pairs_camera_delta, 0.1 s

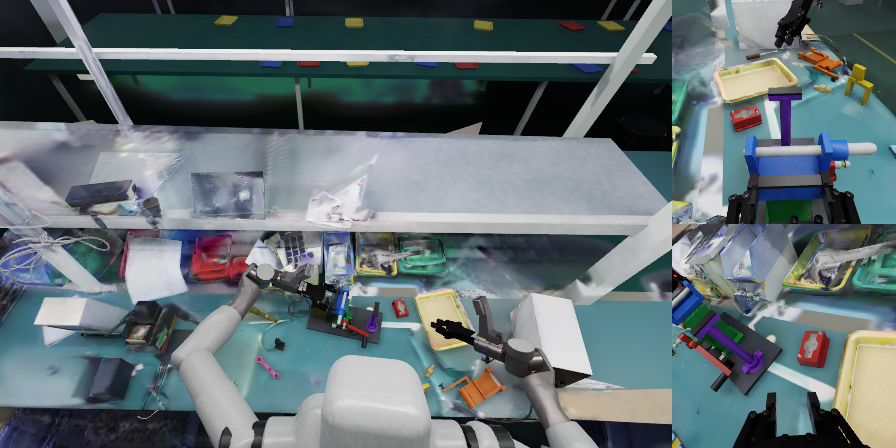R 343 337 1065, -65 -13 75, 76 -10 65, 28. L -5 268 1108, 92 38 14, -22 75 -62, 56. Camera 1192, 1 -63 -77

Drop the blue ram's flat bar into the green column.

R: position x=+0 y=+0 z=+0 grip=+1 | L: position x=+1 y=+1 z=+1 rotation rx=+0.0 ry=+0.3 rz=-0.2 grip=-41
